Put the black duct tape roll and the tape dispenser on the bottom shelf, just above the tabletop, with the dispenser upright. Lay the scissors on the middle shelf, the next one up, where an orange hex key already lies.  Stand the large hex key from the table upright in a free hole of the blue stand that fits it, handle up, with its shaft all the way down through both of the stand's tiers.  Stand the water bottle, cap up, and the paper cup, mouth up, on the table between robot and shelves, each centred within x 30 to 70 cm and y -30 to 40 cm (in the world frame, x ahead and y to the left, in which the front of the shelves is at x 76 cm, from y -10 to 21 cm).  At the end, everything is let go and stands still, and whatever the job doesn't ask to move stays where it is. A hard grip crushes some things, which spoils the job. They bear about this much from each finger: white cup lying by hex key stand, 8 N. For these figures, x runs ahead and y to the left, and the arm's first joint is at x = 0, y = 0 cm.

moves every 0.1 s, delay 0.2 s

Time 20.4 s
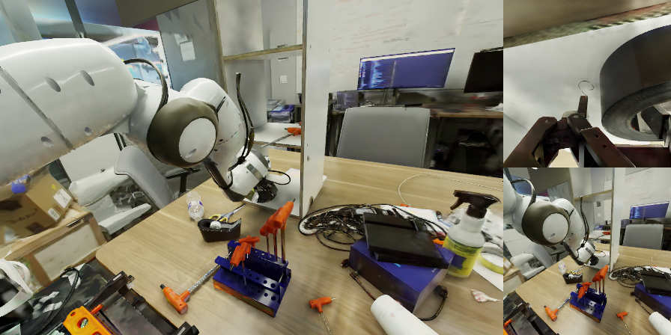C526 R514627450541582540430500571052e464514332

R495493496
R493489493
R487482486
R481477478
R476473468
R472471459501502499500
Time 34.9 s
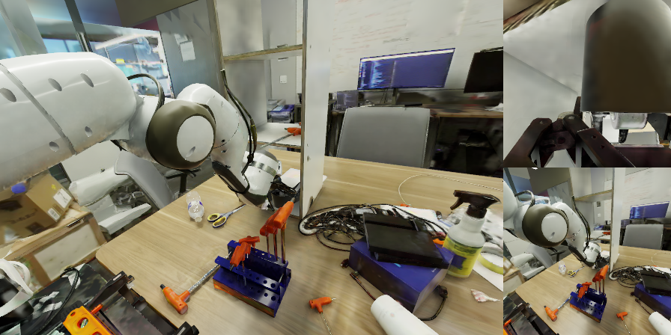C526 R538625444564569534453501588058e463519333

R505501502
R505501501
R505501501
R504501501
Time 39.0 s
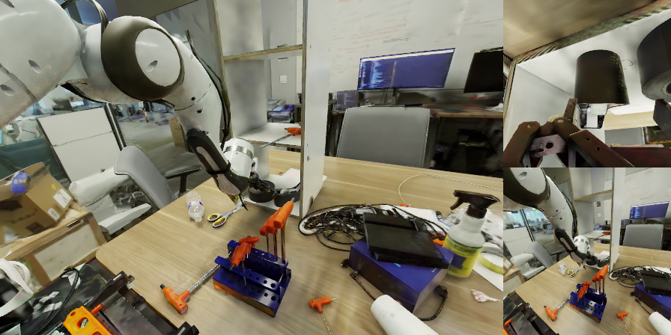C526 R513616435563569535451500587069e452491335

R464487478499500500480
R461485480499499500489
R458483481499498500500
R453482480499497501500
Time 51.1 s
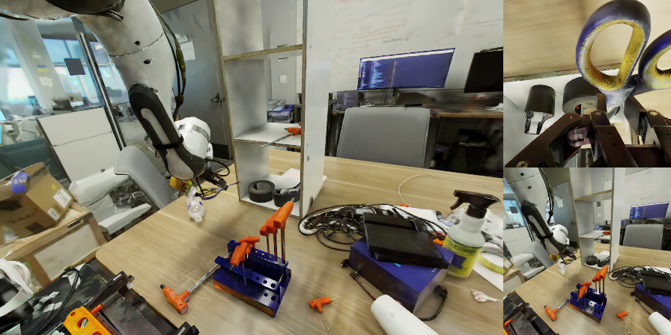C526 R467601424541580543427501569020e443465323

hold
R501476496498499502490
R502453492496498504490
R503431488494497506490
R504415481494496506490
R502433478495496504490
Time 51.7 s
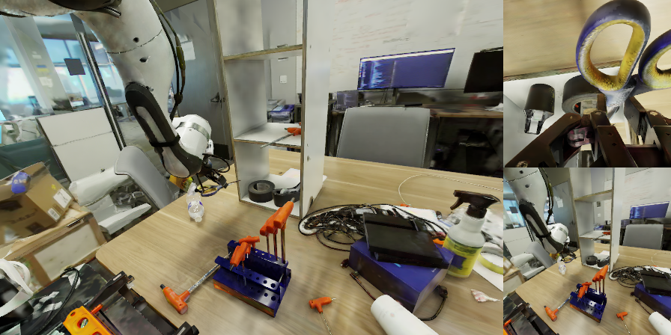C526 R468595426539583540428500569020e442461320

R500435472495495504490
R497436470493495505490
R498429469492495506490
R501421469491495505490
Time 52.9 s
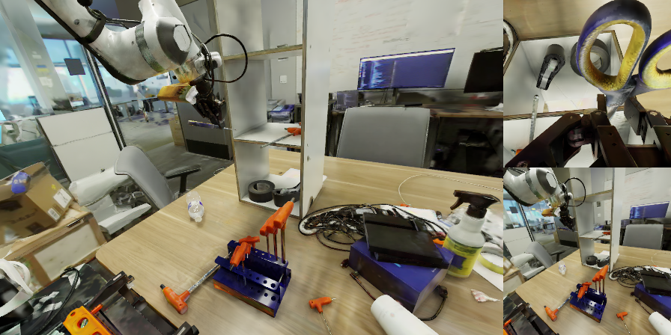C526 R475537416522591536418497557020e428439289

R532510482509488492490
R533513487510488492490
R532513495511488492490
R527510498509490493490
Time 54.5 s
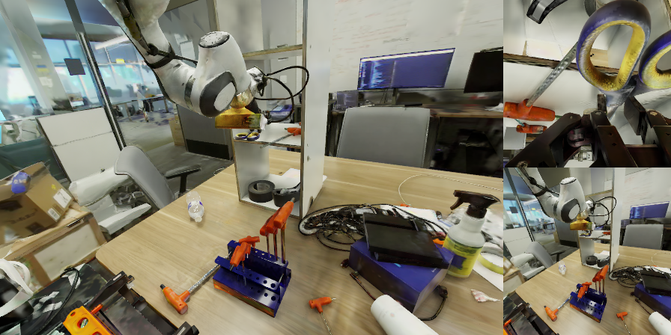C526 R504548433520575564405500531020e449451302

R522503546e505528535
R517502538
R517504541
R518506541
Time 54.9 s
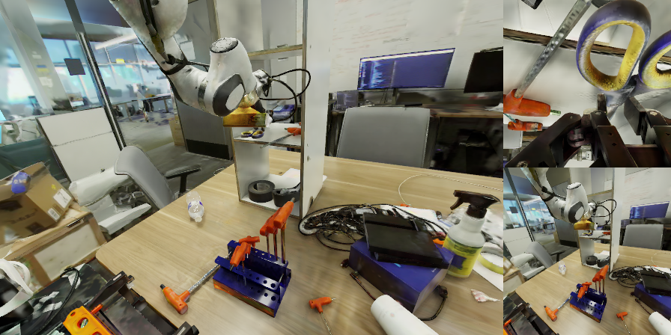C526 R508549444520575563405501530020e451457310

R519506539
R518507538
R517507534
R515507529
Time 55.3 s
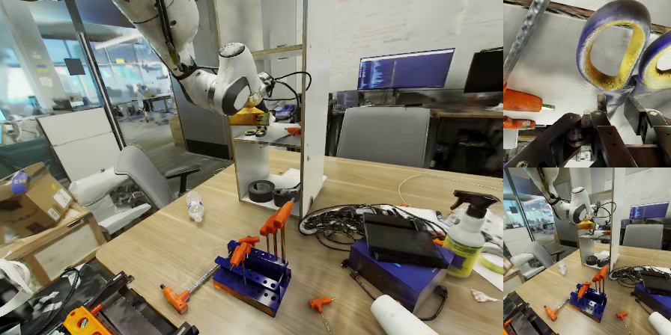C526 R510552454520575564405500530020e452464317

R514505523
R512505519
R511504515
R510504512
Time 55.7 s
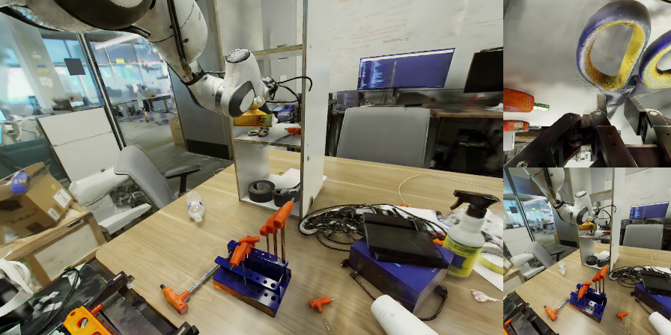C526 R512554460519574564405499530020e453471322

R510504510
R509505508
R509506507
R508505506
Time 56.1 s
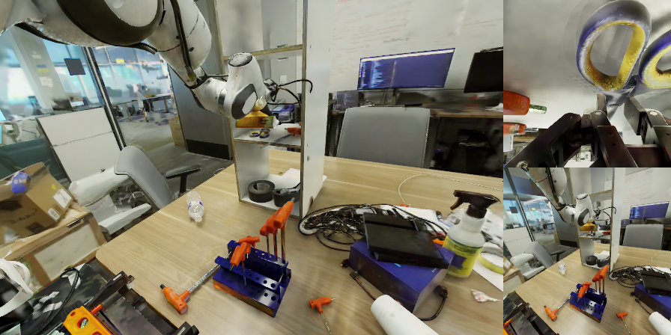C526 R514557463519574564405499530020e454474325

R507503504
R507500503
R506500501
R506500501
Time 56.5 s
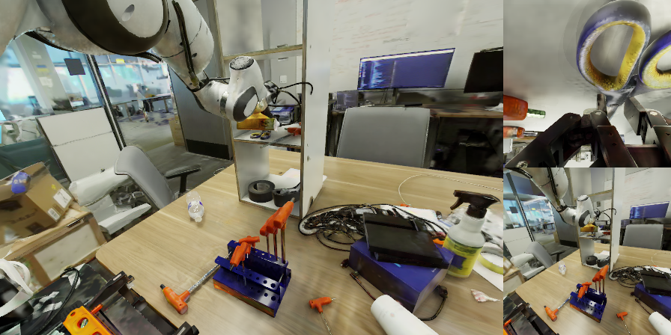C526 R514558464519574564405499530020e454476326

R506500500
R505500500
R503500500
hold
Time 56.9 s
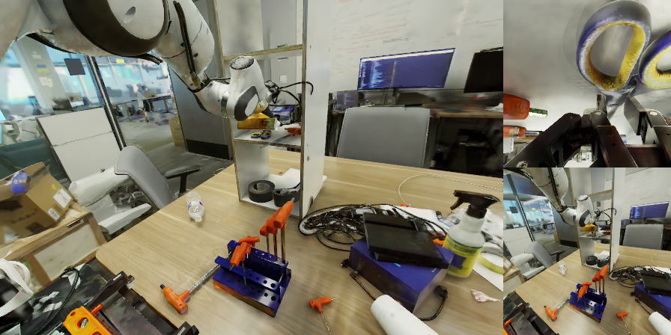C526 R515558464520574564405500531020e454476326

hold
hold
hold
R500500500500500500514
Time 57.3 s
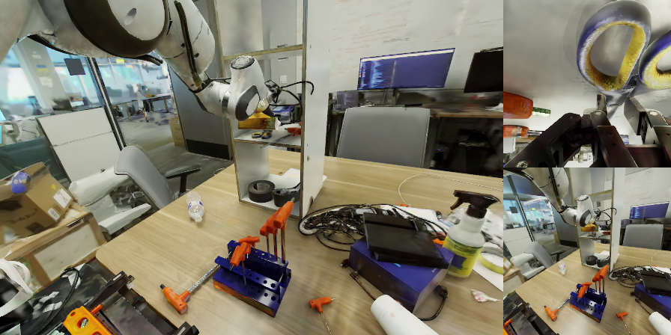C526 R515558465521575563405500531020e454477326

hold
hold
R500500500500500500494
R500500500500500500487
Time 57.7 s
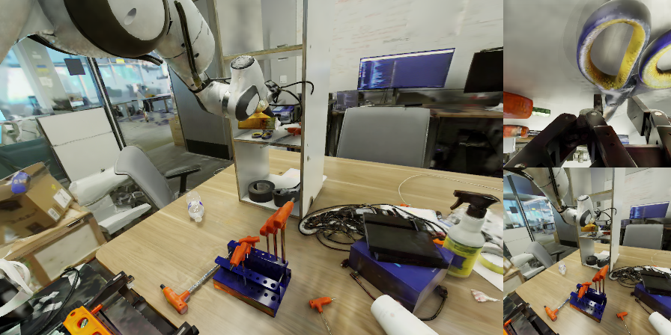C526 R515558465521574563405500531034e454477326

R500500500500500500488
hold
hold
hold
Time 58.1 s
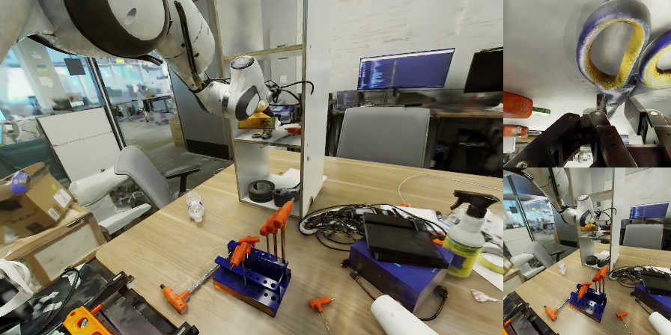C526 R515558465521574563405500531021e454477326

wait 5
R500500500500500500519
R500500500500500500519
R500500500500500500517
R500500500500500500508
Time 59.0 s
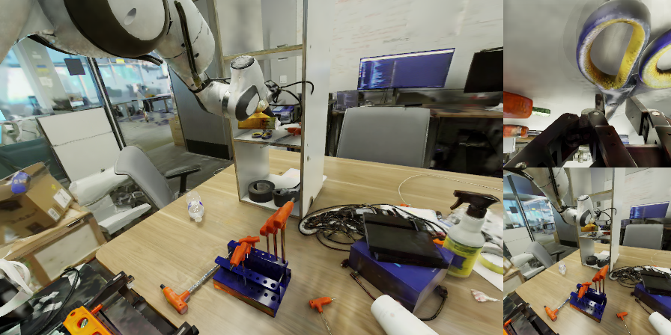C526 R515558465521574563405500531036e454477326

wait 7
R500498500
R500497500
R500492500
R500488500
R498484495
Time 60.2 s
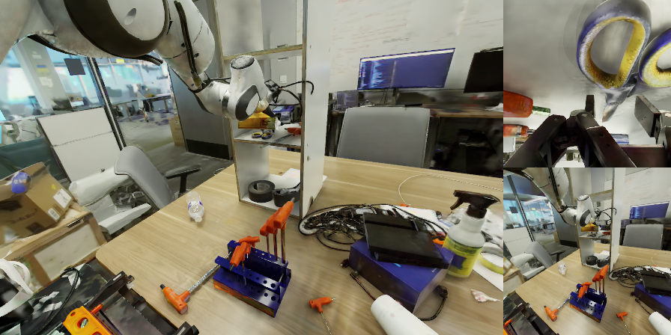C526 R516557465521574564405500531040e454477326

R496480489
R491478477
R487478465
R483481451
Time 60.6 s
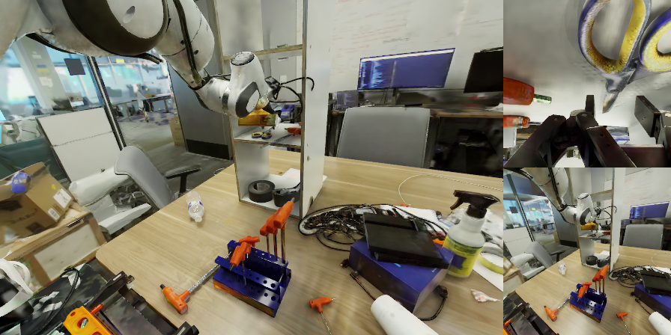C526 R516553465521573565405500531040e454474325

R479484442
R478488443
R475491440
R474493438
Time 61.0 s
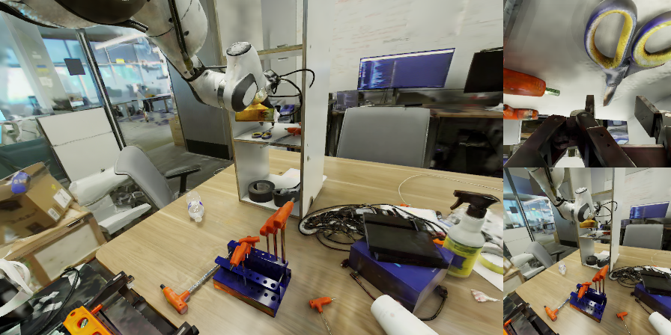C526 R514549456521574564405500532040e452466319

R473494436
R477494448
R475496447498497498500
R473497447498496498500
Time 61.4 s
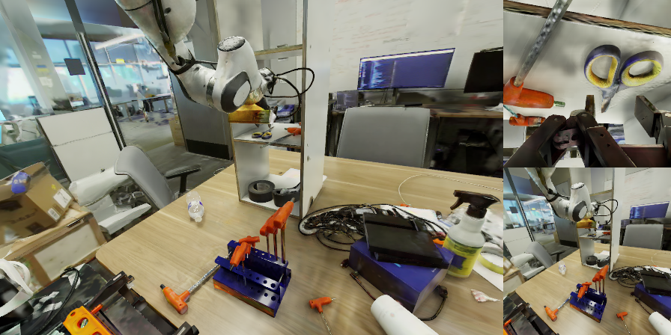C526 R510548442520575563405498532040e451457309

R472498447498496498500
R469503446496495497500
R465508447494494496500
R468508455494494496500
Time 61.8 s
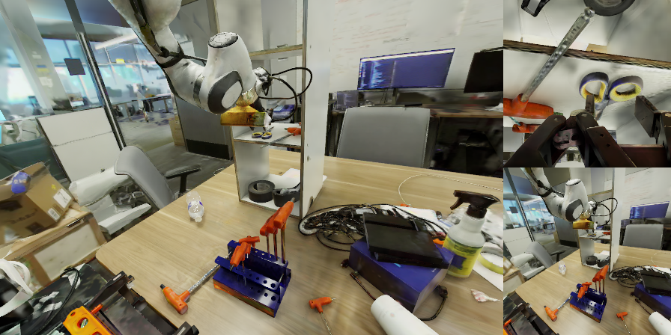C526 R504548433518576563405498530040e449452303

R464513462492493496540
R462517467490491496540
R464518471490491496539
R462521476488490496530
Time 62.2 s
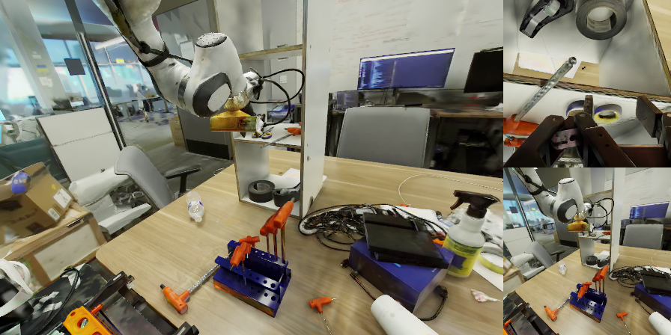C526 R496553425515580559403500525051e446448299

R462524480487489496522
R461526483486489496514
R459527485486489497505
R459528487487489497500
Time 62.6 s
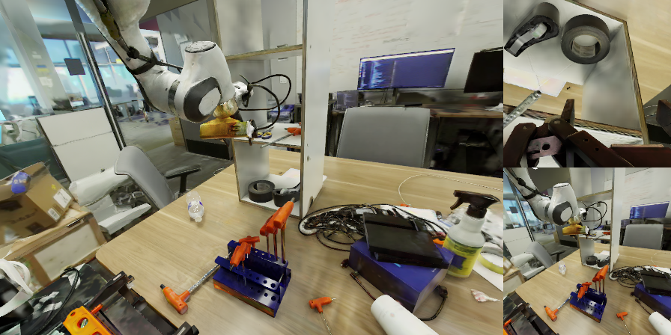C526 R485561422512586550401505515082e442447301

R460529488487489498500
R460531490489489497500
R461532492491489497500
R461533494493489496500
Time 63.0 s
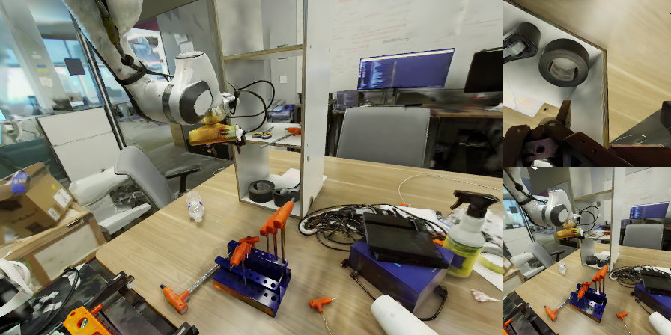C526 R473569420509591539400508503082e439448304

R460534494495489496500
R460534494497489496500
R460533495500489495500
R471523496501492496500
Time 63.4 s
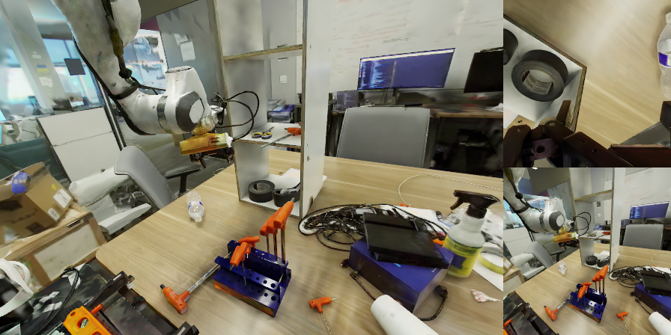C526 R462579420508594534401512491082e436450309

R471523496503492496500
R469523496505492496500
R464526496507490495500
R470521495505492497500
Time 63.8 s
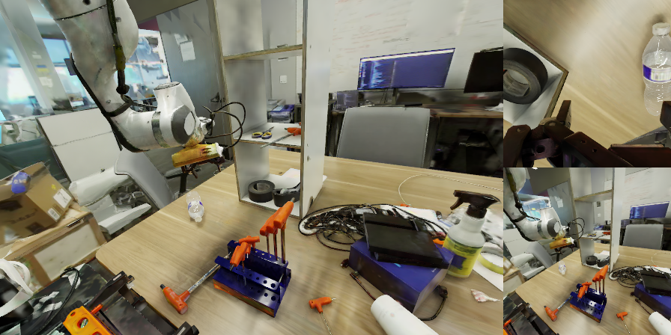C526 R454587420510593535403517483082e433453315

R467522495506492497500
R467523496507491496500
R464526495508490495500
R461528494508490495500
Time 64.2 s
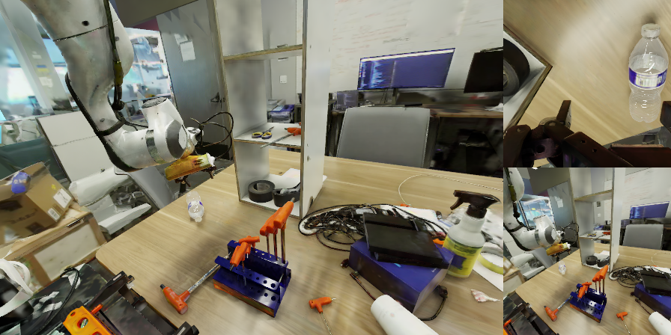C526 R444595421511590542406523475082e424458322

R464526495507491496500
R472521495506493497500
R481515496505495498500
R487511495505496498500
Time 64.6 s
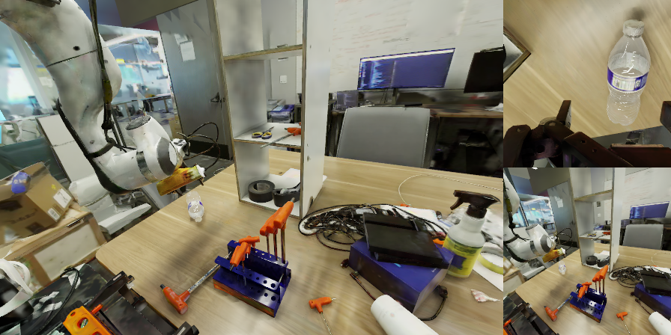C526 R433603420511587547410529467082e415463328

R491508495504497498500
R492506495504497498500
R492506495503497498500
R493505495503497498500
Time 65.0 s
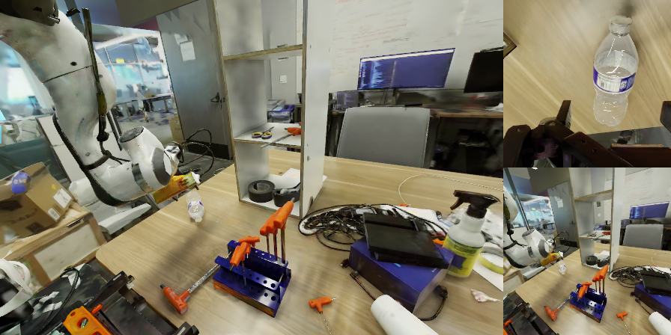C526 R430606420511586550411531466082e410467330

R494505495503497498500
R494504496503497498500
R496503496503497498500
R498501496503497498500
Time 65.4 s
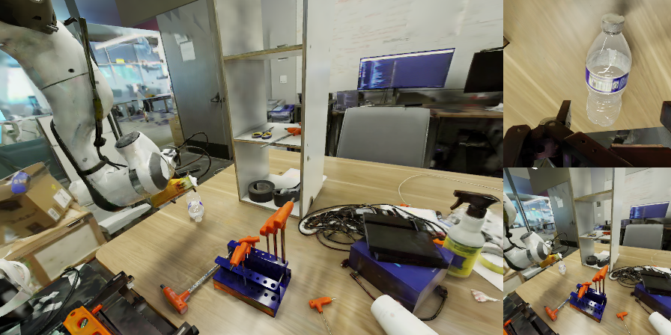C526 R428608420511585551412532465082e407469331

R500500496502498498500
R502499496
R502498496
R502497496
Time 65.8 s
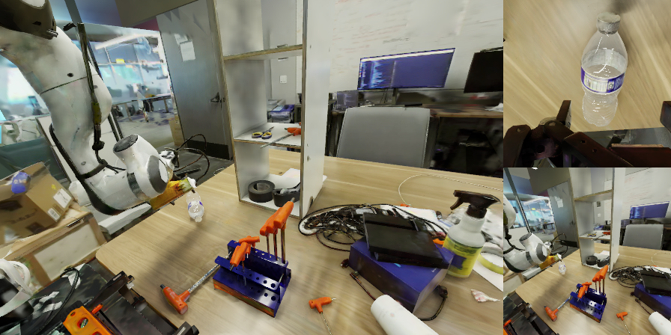C526 R427609420511585552413533464082e406470332

R501498495
R499499494
R498500495
R498500496
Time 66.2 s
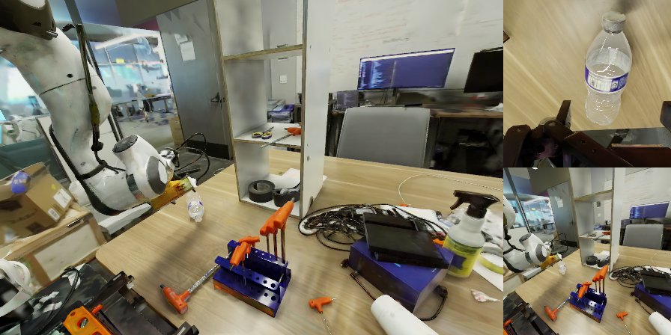C526 R428608420511584553414535464082e405470332

R498499498
hold
hold
hold
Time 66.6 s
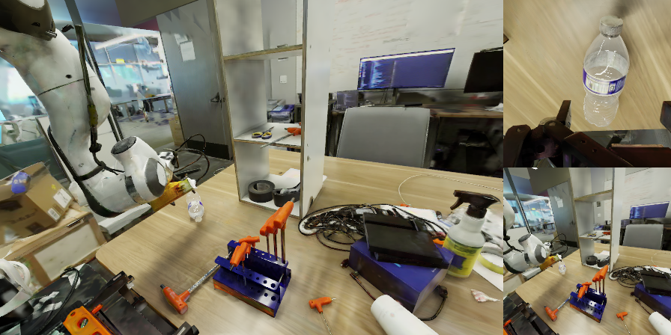C526 R427609419511584553414535463082e405470332

hold
hold
R500498500
hold
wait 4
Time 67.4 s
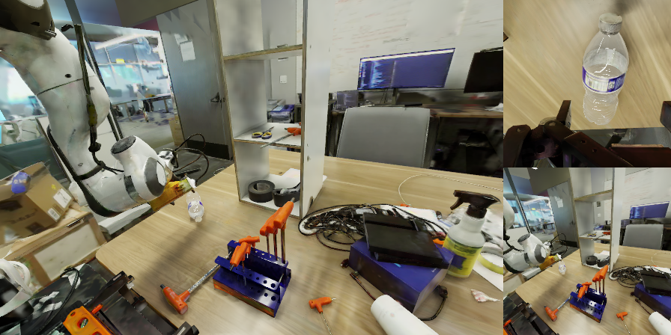C526 R427608419511584554414535463082e405470332

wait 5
R502508503
R504515505
R507529511
R509541517
R509544521
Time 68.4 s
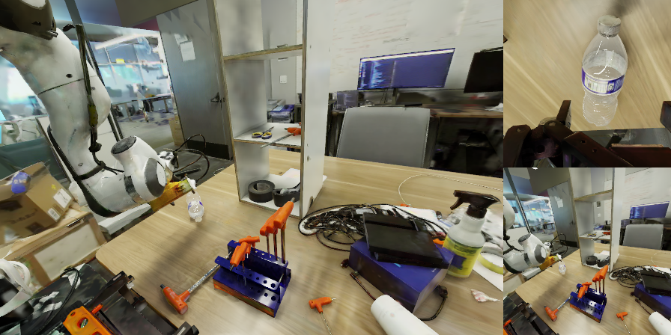C526 R427610419511584553413534464082e406472333

R508546525
R506544527
R504539527
R503533524
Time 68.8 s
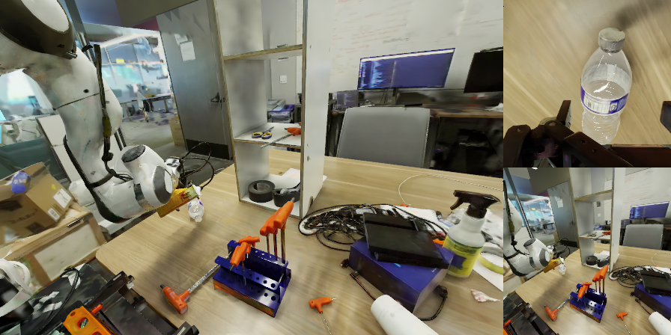C526 R430619422511585552413533463082e408479337

R503529522
R502525519
R502523517
R502521515
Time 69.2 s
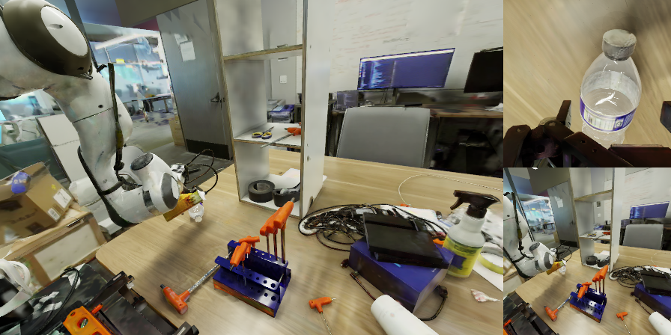C526 R431626426511585552414534463082e409486341

R501521513
R501518511
R501518511
R501518511
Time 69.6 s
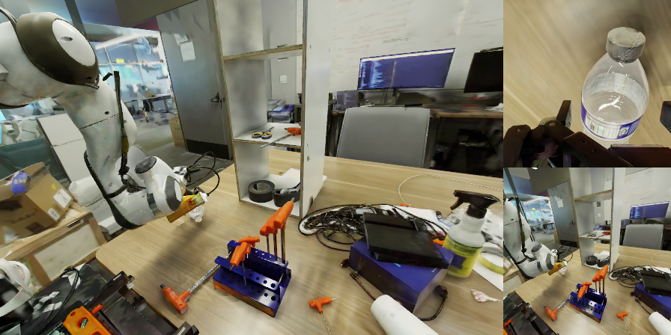C526 R431628429511584553414534463082e410489342

R501517510
R501516509
R500514507
R500513506
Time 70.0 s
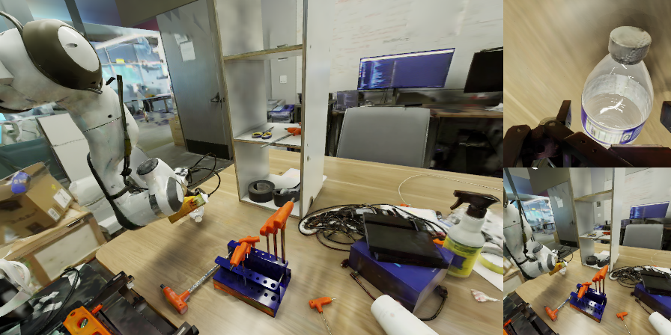C526 R431630430511584553414534463082e410491343

R500512505
R500511505501500500460
R500510505501500501460
R500508504501501501460
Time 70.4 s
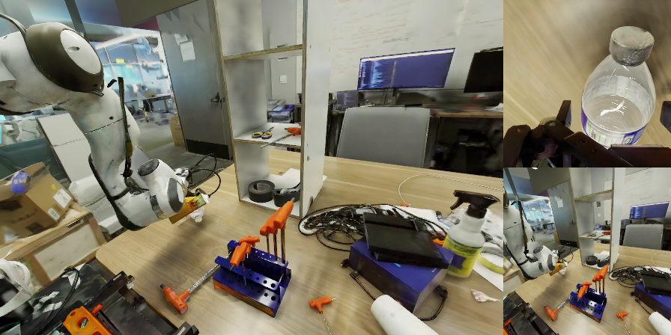C526 R431631430511584553414534463079e410492343

R500504503501501501460
R499501502501501501460
R498500499500500501460
R498500498500500500460
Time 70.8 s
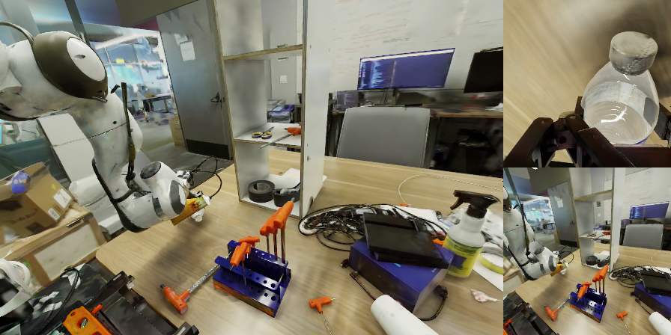C526 R432633432511584553414534463057e410494344

R498500498500500500460
R498500498
R498500498
R498500498
R498500498
R498500498
R499500498
R500500498
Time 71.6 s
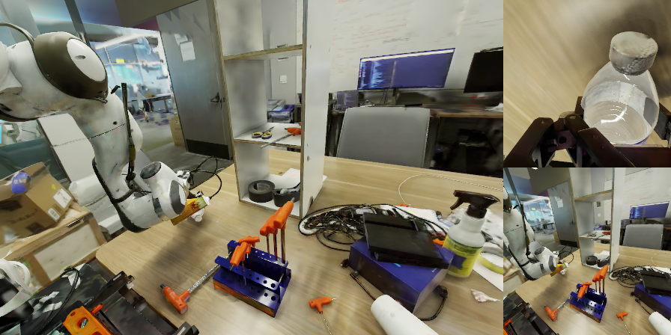C526 R431633432511584554413534464057e410495344

R501500498
R501500498
R501500498
R501500498
R501500498
R502500498
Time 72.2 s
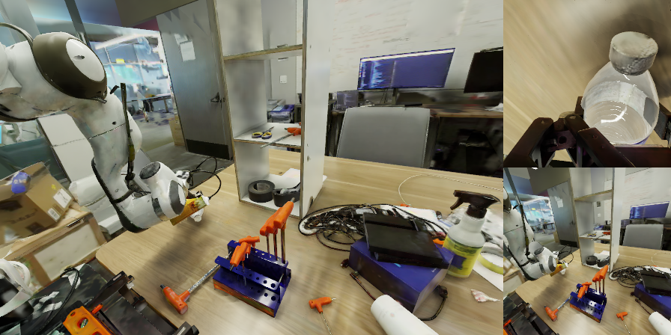C526 R431633432511584554413534464057e410495344

R502500498
R502500499
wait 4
R501497499
R501495499
R501488499
R501482499498499499490
R502475498496496498490
R501468500494494497490
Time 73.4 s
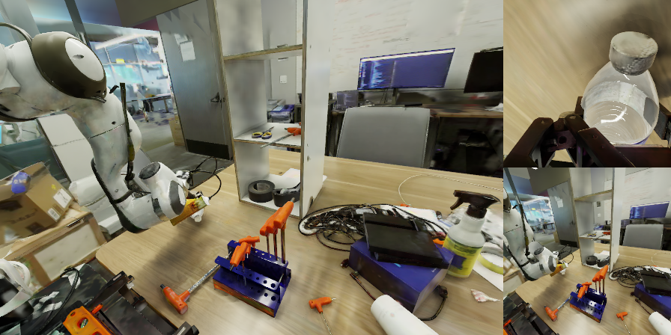C526 R432633431511584553413534464057e410493344

R502462500491491495490
R504459500489489494490
R506461498486485492490
R506465497484483492490
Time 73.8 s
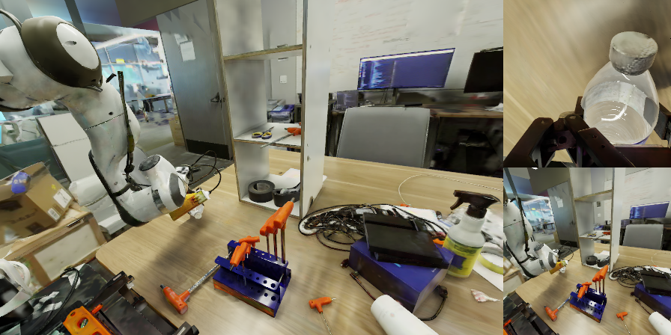C526 R432628430512587548417535457057e412487342

R506469496483481491490
R506470498483481491490
R507471501483480491490
R506472504483480490490
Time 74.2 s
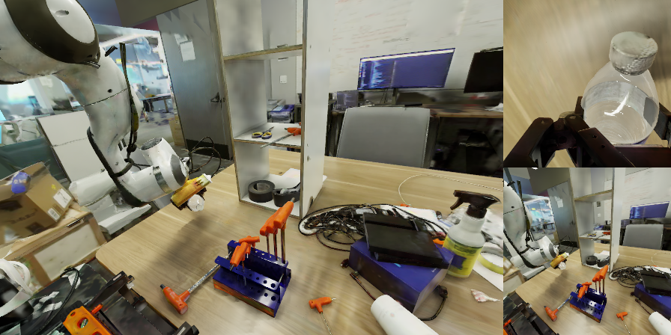C526 R435622427514593533427533440057e418478338

R507473506484480490490
R507473507485480489490
R507474507485480488490
R508475507486481487490
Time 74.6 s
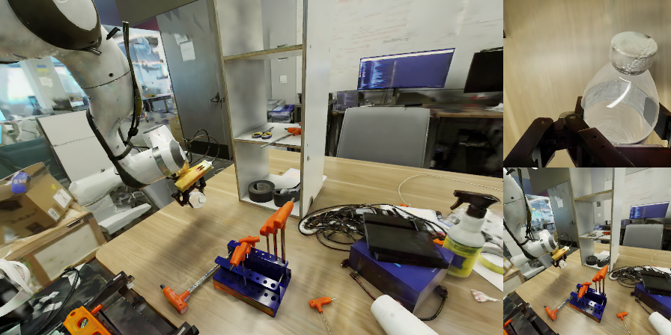C526 R437617426519596519442527423057e421473335

R508475507487482485490
R508475508489482483490
R506475508490483481490
R507475508491483479490
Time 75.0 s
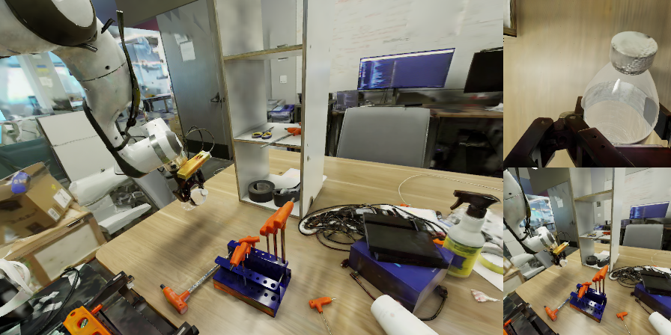C526 R440614424530595509458522412057e419472334

R507475509492484478490
R508475509493484478490
R508476510493485478490
R508477510494486478490
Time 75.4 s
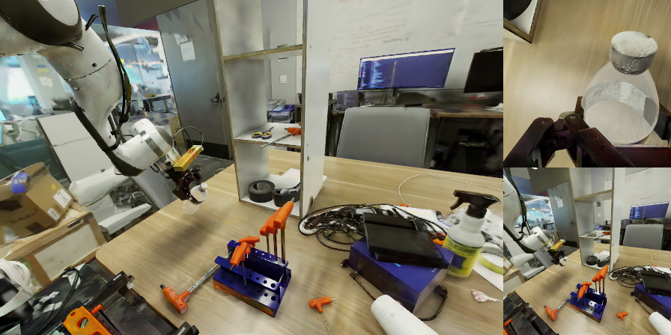C526 R442610423548588506477519405057e413472334

R508479510494486477490
R507480511494486477490
R506482512494487477490
R506483512495487477490
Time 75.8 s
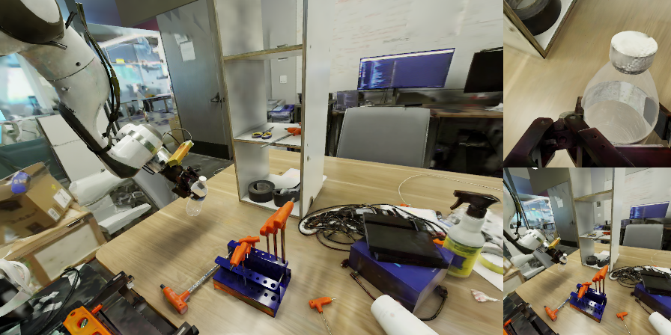C526 R445605422565575508495514401057e405472333

R505484513495487478490
R505486513495487479490
R504492513496489481490
R503497513497490483490
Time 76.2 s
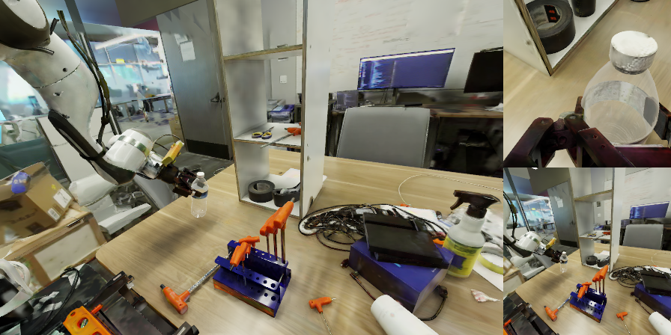C526 R447602422579560512510506401057e399475334

R502504513498492486490
R500508513499493489490
R499505514500495493490
R498505514501497495490
